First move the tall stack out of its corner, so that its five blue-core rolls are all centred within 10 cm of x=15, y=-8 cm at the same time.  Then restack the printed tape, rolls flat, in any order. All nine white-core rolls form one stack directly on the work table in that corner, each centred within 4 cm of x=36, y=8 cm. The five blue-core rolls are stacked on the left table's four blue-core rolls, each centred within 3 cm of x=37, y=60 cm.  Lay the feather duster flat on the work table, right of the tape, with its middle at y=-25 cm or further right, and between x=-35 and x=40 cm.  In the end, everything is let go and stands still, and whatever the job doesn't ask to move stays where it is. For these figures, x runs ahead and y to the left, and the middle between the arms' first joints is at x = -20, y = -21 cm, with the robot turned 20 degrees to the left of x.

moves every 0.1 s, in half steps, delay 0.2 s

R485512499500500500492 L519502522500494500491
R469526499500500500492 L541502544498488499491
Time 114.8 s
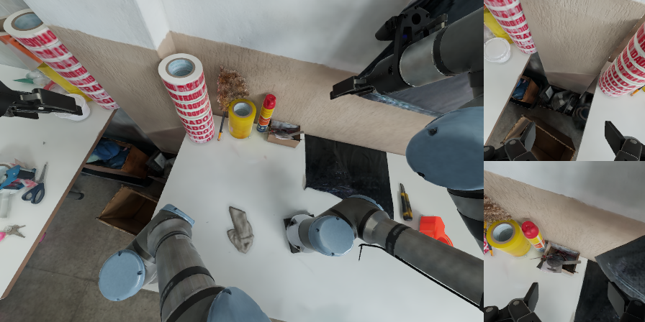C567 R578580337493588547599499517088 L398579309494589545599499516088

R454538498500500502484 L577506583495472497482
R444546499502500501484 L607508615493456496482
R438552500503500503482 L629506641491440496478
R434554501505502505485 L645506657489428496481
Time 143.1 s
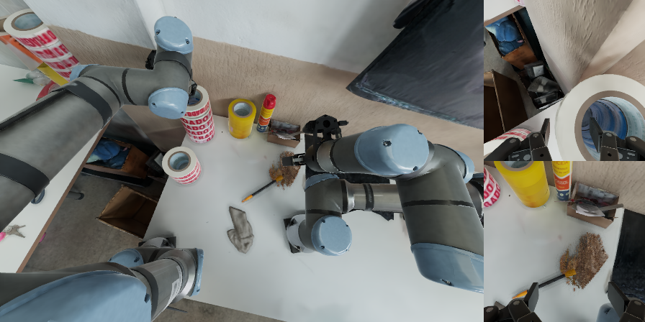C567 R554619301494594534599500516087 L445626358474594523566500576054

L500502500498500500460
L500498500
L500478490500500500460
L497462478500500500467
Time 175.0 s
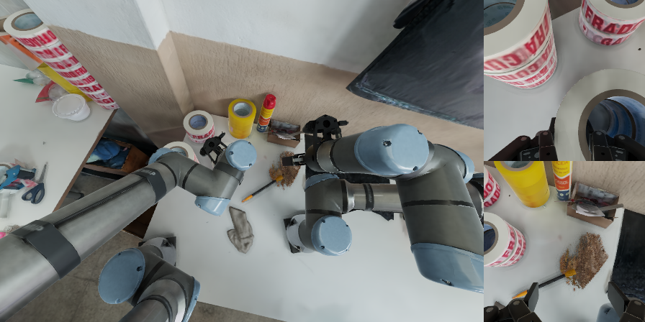C567 R554619301494594534599500516087 L484659306475594522566500575037

L500506498500500500518
L500478498500500500516
L500452498
L494430510
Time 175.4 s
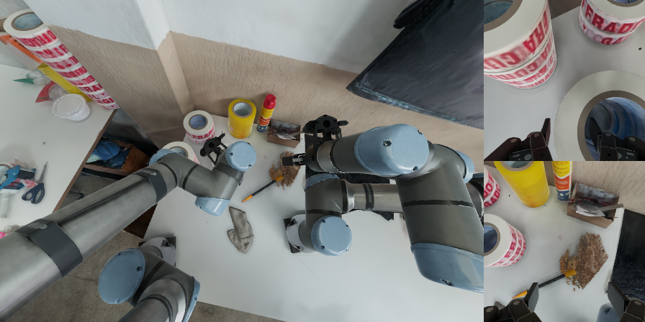C567 R554619301494594534599500516087 L484659306475594523566499575054

L491414523
L471422562
L455434599
L437456636
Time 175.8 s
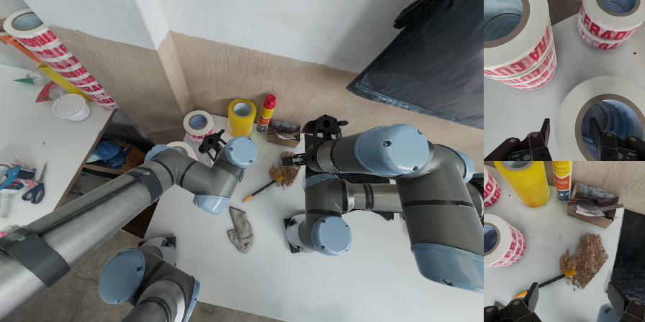C567 R554619301494594534599500516087 L483653307475594523566500575055

L422472662
L413490672
L407502675
L395520666
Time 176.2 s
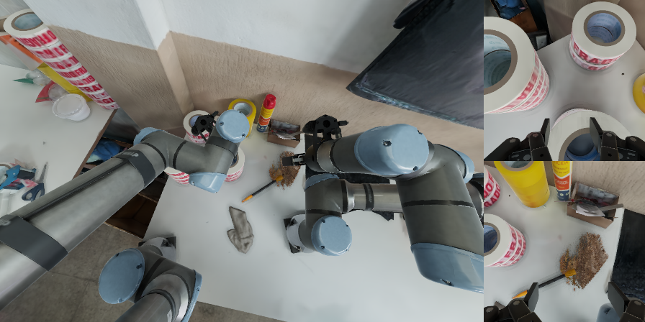C567 R554619301494594534599500516087 L477646321475594523566500575055

L386534654
L371550636
L362562622
L375560597
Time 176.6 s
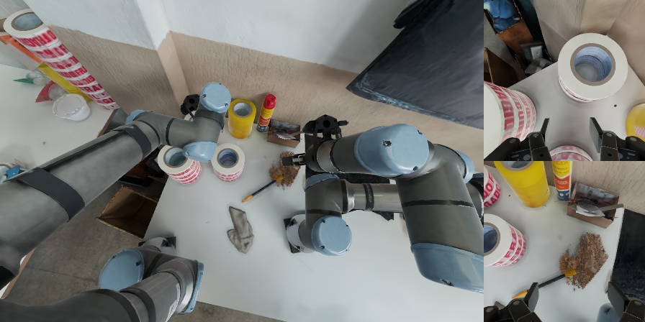C567 R554619301494594534599500516087 L465648341474594523566500575055

L392554574
L425540548
L453526529
L475514516
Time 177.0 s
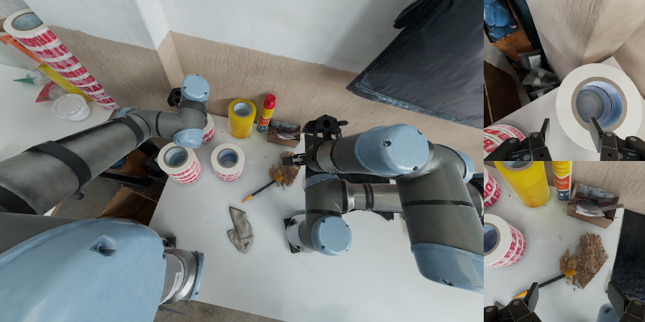C567 R554619301494594534599500516087 L450655354474594523566500575055

L488508509
L495504505
L499502502
hold
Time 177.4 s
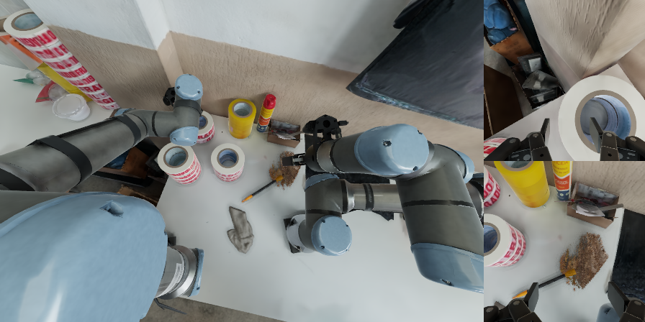C567 R554619301494594534599500516087 L445657357474594523566500575055

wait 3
L499532502
L497564507
L497582507
L497592503
L496572501
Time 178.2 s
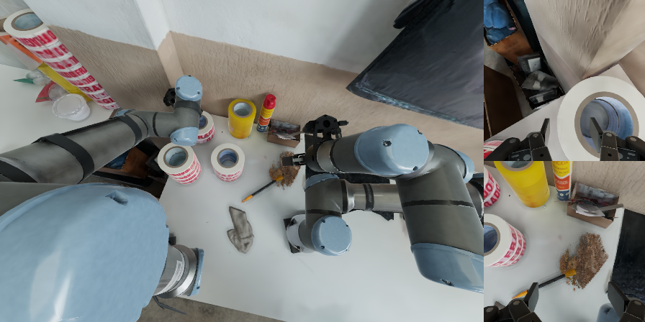C567 R554619301494594534599500516087 L445660357475594523566500575055

L498550499
L498526499500500500460
L500510498500500500460
L500500498500500500460
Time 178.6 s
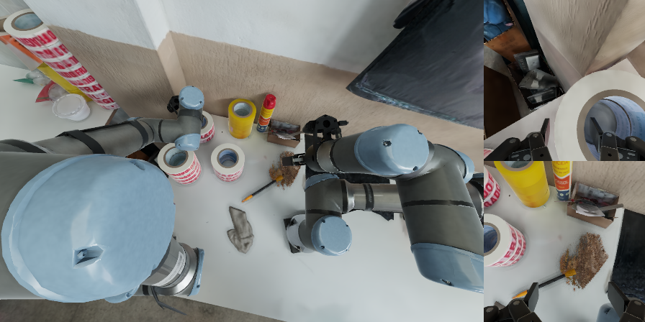C567 R554619301494594534599500516087 L445669358475594523566500575055

L500496498
L505472495500500500460
L512448491500500500463
L541412472500500500463
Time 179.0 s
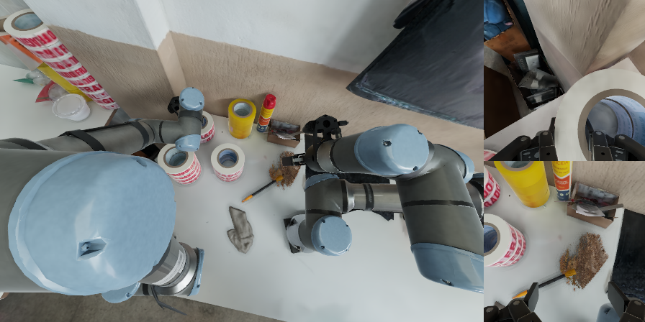C567 R554619301494594534599500516087 L445669358475594522566500575037

L570382455500500500463
L593370431
L609366411
L616382381
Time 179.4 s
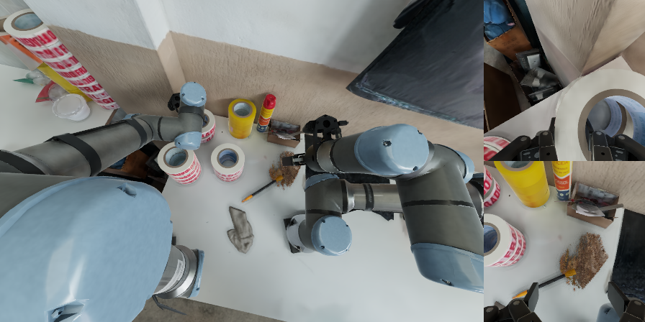C567 R554619301494594534599500516087 L449661355475594522566500575037

L617398358
L615428340
L611454324
L607476315
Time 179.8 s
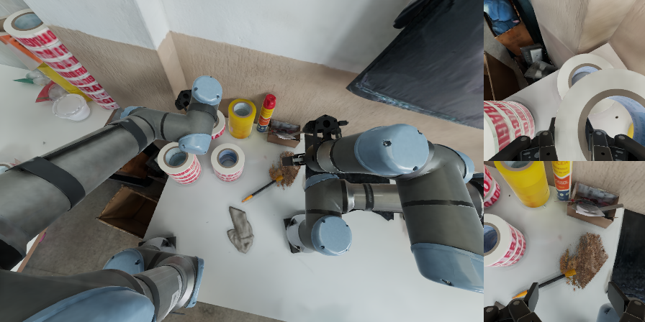C567 R554619301494594534599500516087 L463647342475594522566500575037

L606492309
L589504334
L572510358
L547510403
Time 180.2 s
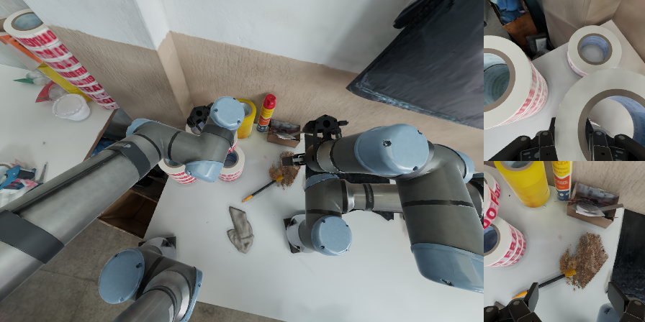C567 R554619301494594534599500516087 L477643321475594522566500575037

L527506440
L515504468
L507502484
L502500491
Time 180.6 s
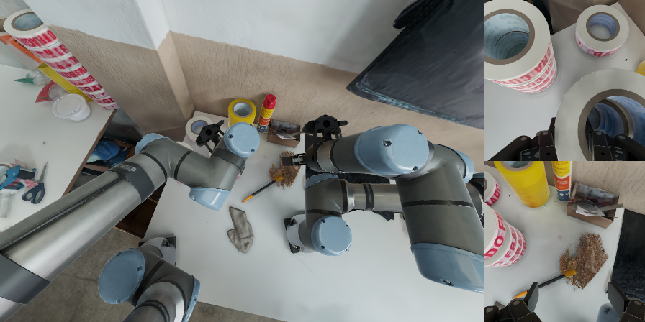C567 R554619301494594534599500516087 L483644307475594522566500575037

L499500496
hold
hold
hold
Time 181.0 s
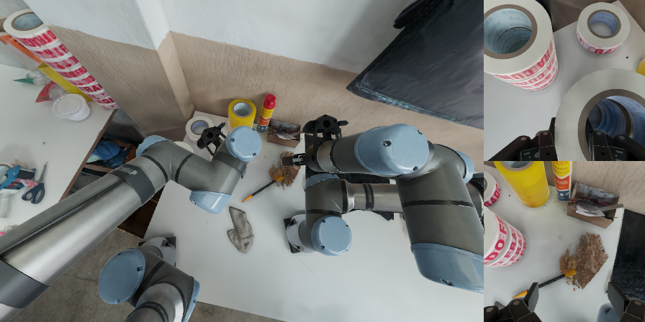C567 R554619301494594534599500516087 L484644306475594522566500575037

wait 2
L500510502
L500522502
L500528502
L500532502
L500528500
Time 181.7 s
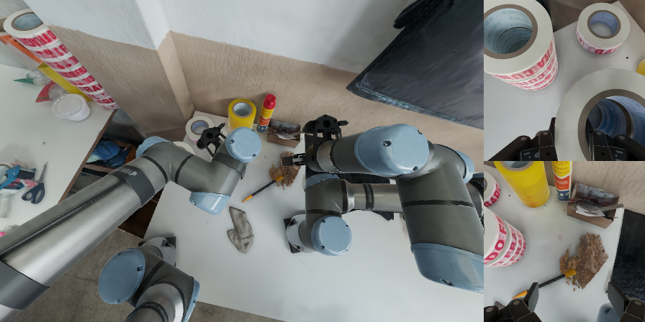C567 R554619301494594534599500516087 L484645306475594522566500575037

L500522500
L500516500500500500518
L500510500500500500518
L500506500500500500518
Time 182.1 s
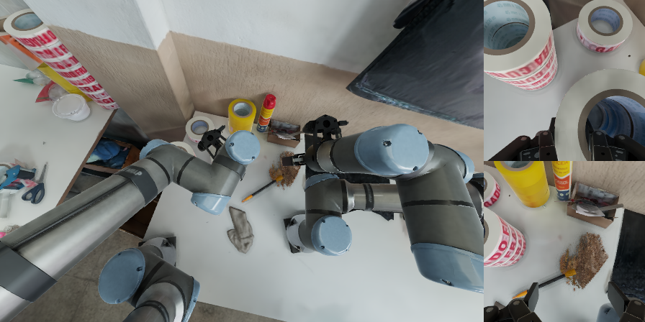C567 R554619301494594534599500516087 L484648306475594522566500575037

L500504500500500502518
L500474500500500502516
L500446498
L493424512
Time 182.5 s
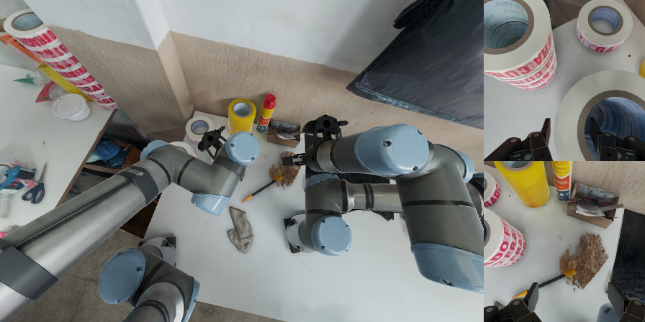C567 R554619301494594534599500516087 L484649306475594523566499575054

L486410528
L461424573
L438440615
L420478650
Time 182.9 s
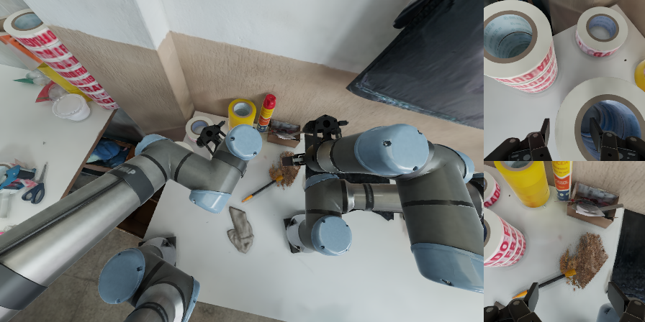C567 R554619301494594534599500516087 L483641307474594523566500575055

L407512673
L400550681
L399578684
L395600668
